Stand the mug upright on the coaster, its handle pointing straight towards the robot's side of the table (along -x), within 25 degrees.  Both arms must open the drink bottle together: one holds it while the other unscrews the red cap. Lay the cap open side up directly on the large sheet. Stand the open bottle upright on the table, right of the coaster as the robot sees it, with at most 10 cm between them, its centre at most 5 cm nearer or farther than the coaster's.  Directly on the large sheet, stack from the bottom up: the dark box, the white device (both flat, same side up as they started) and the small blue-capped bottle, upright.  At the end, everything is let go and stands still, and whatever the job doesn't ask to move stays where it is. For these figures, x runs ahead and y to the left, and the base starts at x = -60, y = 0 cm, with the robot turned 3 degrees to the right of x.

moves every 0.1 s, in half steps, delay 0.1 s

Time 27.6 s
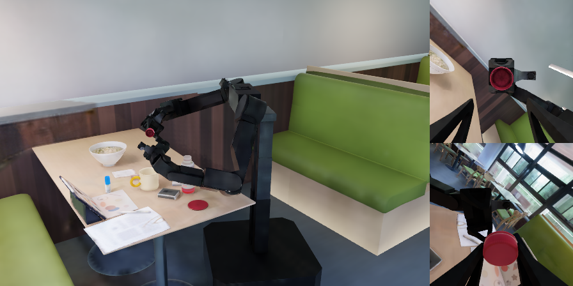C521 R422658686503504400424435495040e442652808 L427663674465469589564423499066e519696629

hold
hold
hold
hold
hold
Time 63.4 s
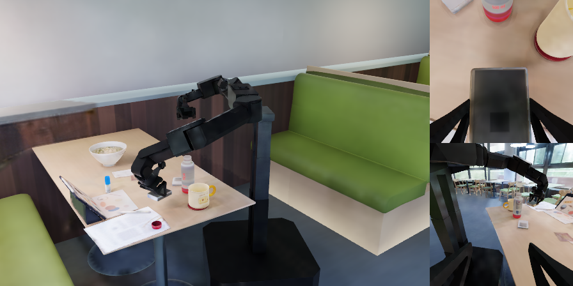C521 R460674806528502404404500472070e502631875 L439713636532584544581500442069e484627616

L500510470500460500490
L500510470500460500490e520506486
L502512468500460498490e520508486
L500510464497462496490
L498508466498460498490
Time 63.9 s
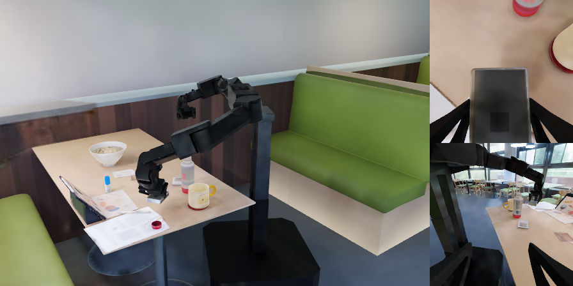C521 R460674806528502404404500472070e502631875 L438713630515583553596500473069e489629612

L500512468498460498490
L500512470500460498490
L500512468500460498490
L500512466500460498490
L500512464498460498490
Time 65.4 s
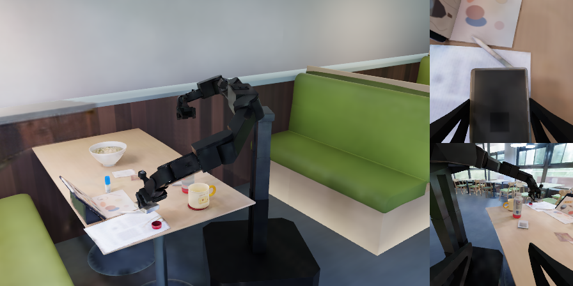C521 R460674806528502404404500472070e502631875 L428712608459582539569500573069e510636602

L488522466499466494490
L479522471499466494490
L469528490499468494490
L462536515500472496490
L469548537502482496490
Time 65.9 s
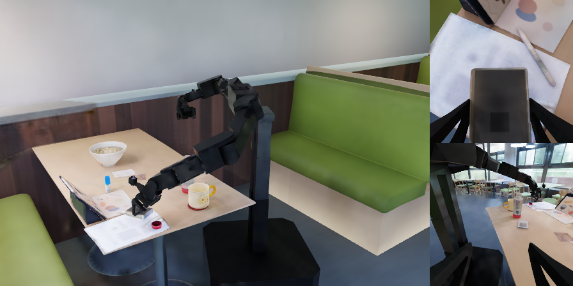C521 R460674806528502404404500471070e502631875 L422713596449583520539502592069e512637602

L484552546504494497490
L496544534e491530507
L502538520e493528505
L498534516
L498536514
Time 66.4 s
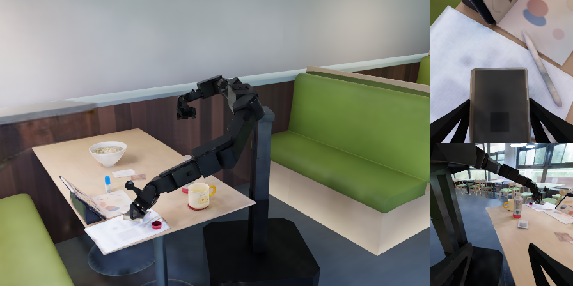C521 R460674806529502404404500471070e502631875 L419720601447583518532500595069e510642603

L501532510
L503532508
L503534508
L503536510
L502536512
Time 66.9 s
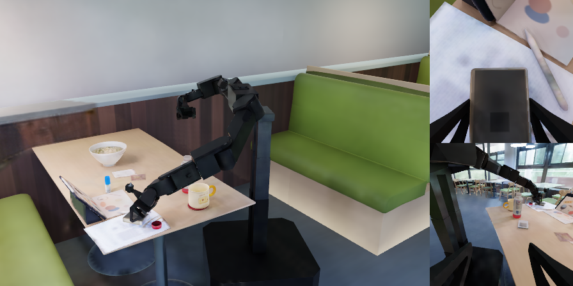C521 R460674806529502404404500471071e502631875 L418722601447583518532499595069e508643604

L504534513
L507530511
L507526511
L505524511
L505524511
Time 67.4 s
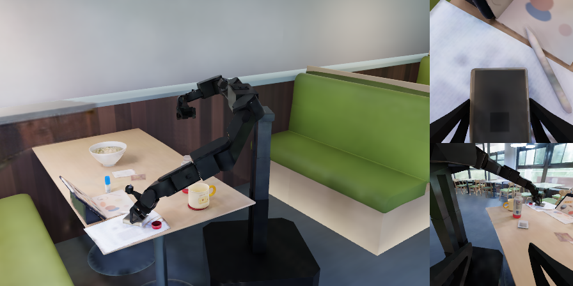C521 R460674806528502404404500471071e502631875 L418724601447582519532499595069e507644604

L505524511
L503516510
L503510504500500498524
L502504500500498498524
L502504500500500498518
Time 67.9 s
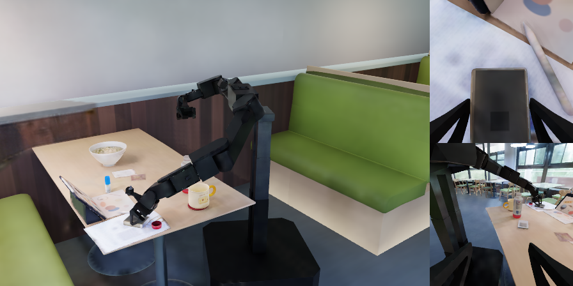C521 R460674806529502404404500471071e502631875 L418727602448583519533499594081e507645605

hold
hold
hold
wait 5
L504478499
L508456497
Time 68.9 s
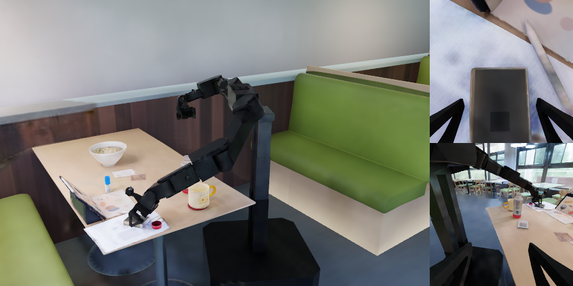C521 R460674806529502404404500471071e502631875 L419727602449584519533499594090e507645604

L510430501
L511412495499498506500
L510412519499498508500
L510424546501498508500
L511444560508488503500
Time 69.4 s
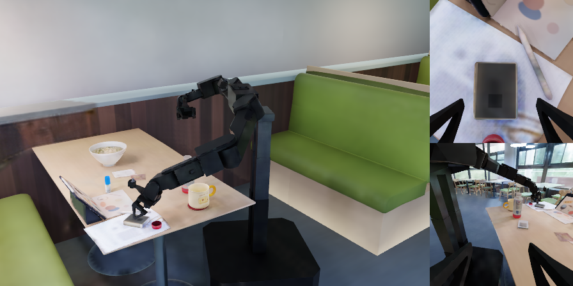C521 R460674806528502404404500472071e502631875 L423717605451585516530499595090e514640601

L508454551512474499500
L510460548512470499500
L515466544512468497500
L518472549513470496500
L516474548512470497500
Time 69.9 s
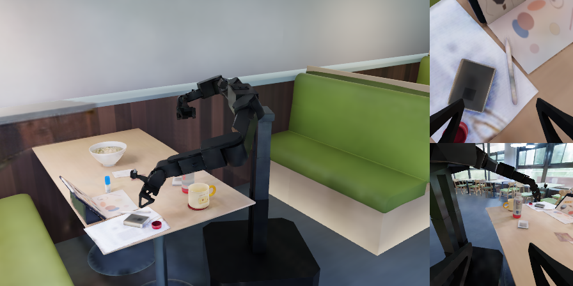C521 R460674806528502404404500472071e502631875 L424711615449586509501490599090e519638600

L516472552514468498500e512510497
L516472552512468497500e506514499
L512472564514470498500
L509472578516474498500
L507474588517476496500
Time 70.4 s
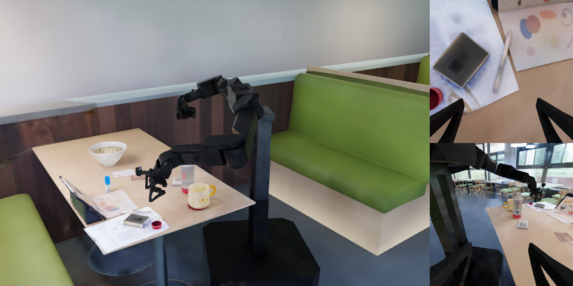C521 R460674806529502404404500471071e502631875 L429707624453588501466481592090e519640600

L512474586515476494500
L511474590513484494500
L511472590513490494500
L512474584509498493500
L508472582507506495500
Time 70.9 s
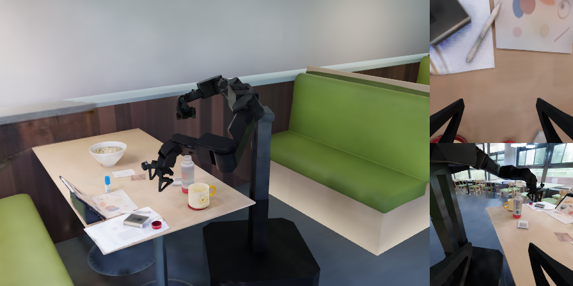C521 R460674806529502404404500471071e502631875 L434705642462593501445477581090e510645603

L510474580505516491500
L508472580503524490500
L509476572497530492500
L511480570495536493500
L510480562493540495500
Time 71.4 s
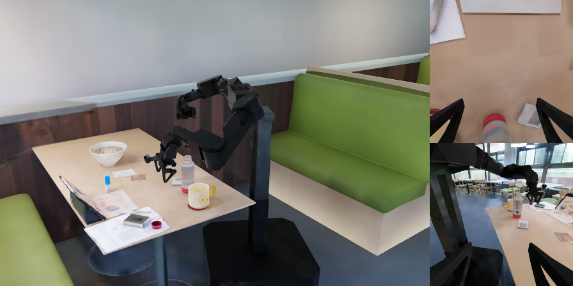C521 R460674806529502404404500471071e502631875 L439703661475597508456481588090e500644608

L511482558493540495500
L510484550493540495500
L508486547494542497500
L507486539494540499500e474478515
L509488537492538499500e476482515
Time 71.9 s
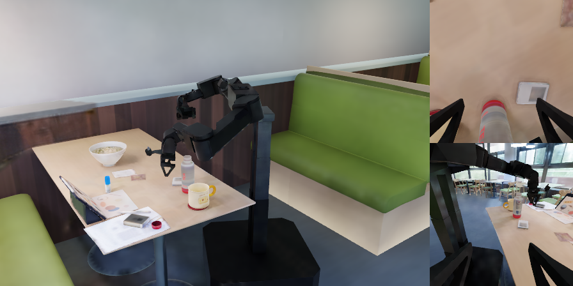C521 R460674806529502404404500471071e502631875 L442702674485598511489488599090e490636612

L511490542494538499500
L507488541494542501500
L506486535494540501500
L506488531494538501500
L506490533496540501500
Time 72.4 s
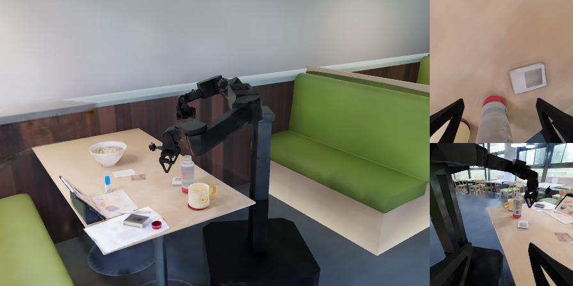C521 R460674806529502404404500471071e502631875 L445703683492599510524492597090e484633617

L506492533496540501500
L504492529496538503500
L503492529496538503500
L503494527494538503500
L501494526496538503500
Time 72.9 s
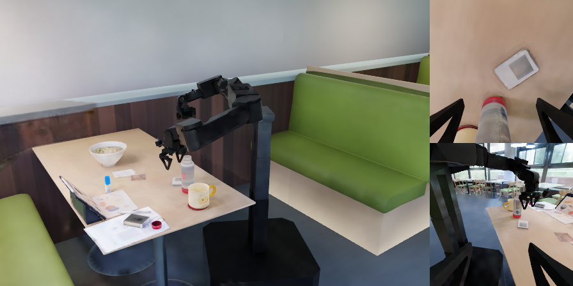C521 R460674806529502404404500471071e502631875 L449703692497600509557494582090e479630621

L501496524496538503500
L499498522496536503500
L501500522496536503500
L497502522495538505500
L500506518496538503500
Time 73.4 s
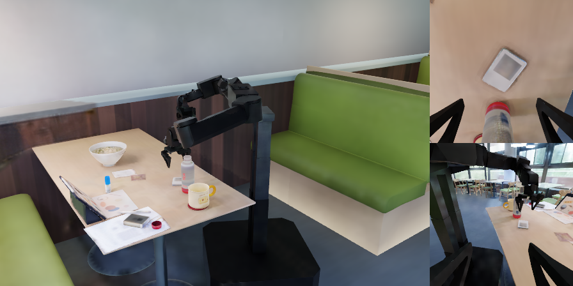C521 R460674806529502404404500471071e502631875 L452706699500600508582496557090e474629626

L498510516496536503500
L497512510498536504500
L495512505498532504500
L490506499497520506500
L490504499497516506500
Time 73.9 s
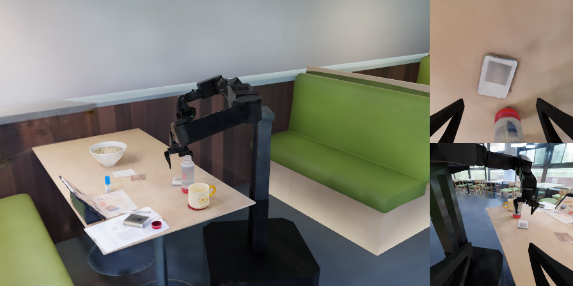C521 R460674806529502404404500471071e502631875 L455711703502600505596497527090e470629630

L492504499498518504500
L492506499498518504500
L488504499500516504500
L490504497500516502500
L488506497498516504500
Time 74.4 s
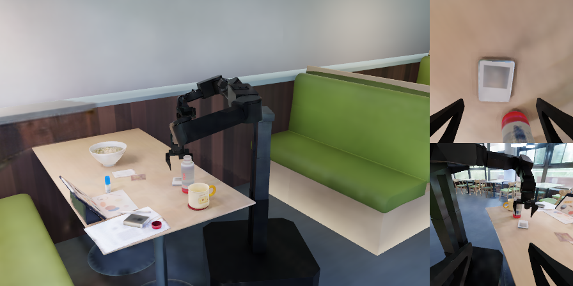C521 R460674806529502404404500471071e502631875 L455714703502600505599497511090e468629632

L488500497498508504500
L490494499
L490492499
L490492499
L490492499
L492492499
L492492499
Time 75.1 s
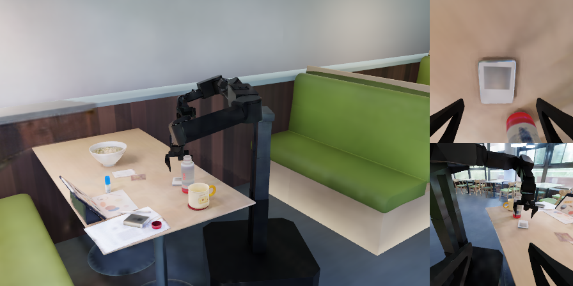C521 R460674806529502404404500471071e502631875 L455715703502600504600498506090e467630633

L494494499
L496496500
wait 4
L498518500500502502500
L496538500500506502500
L504552500
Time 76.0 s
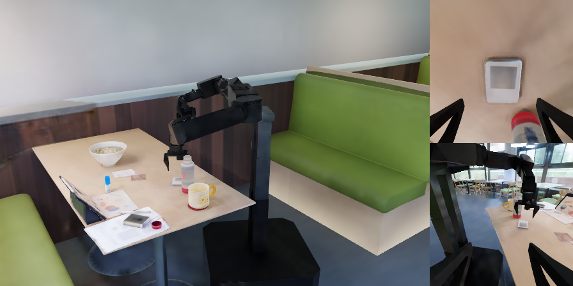C521 R460674806529502404404500471071e502631875 L452715703498600504600502504090e467630634

L510558501e498552504
L512550501e502550500
L510540503
L504526502
L505524505
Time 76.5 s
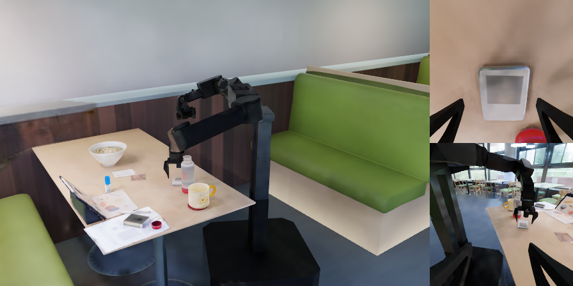C521 R460674806529502404404500471071e502631875 L452725702499600503600501503090e466637635

L509522505
L510520503
L510514503
L510512501e504518497
L512510503e504518497
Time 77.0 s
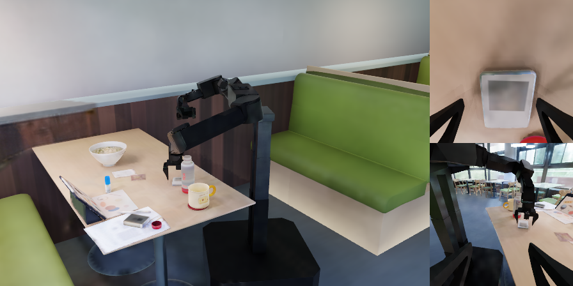C521 R460674806529502404404500471071e502631875 L451728702498600503600501503090e466639636

L510508503
L506504501
L506504501
L506504501502500498460
L504502499500500498460
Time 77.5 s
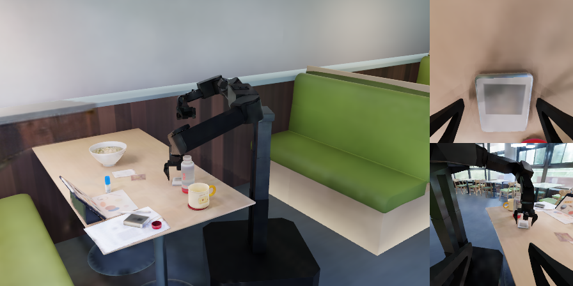C521 R460674806529502404404500471071e502631875 L453729703500600504600500503084e466640635

L500500498500500500472
L500500500500500500486
L500500498500500500486
L500500500500500500486
L500484498
L502468498
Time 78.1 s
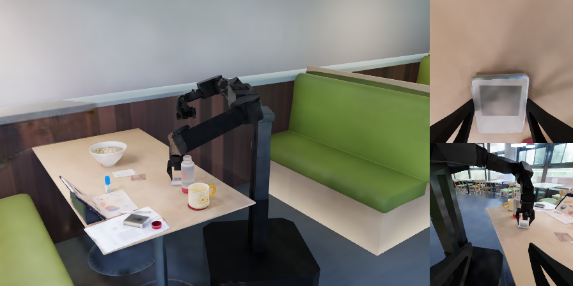C521 R460674806529502404404500471071e502631875 L453729703500600503600500502063e466640635

L500458500
L498454500
L494466499
L496480498
L499488496
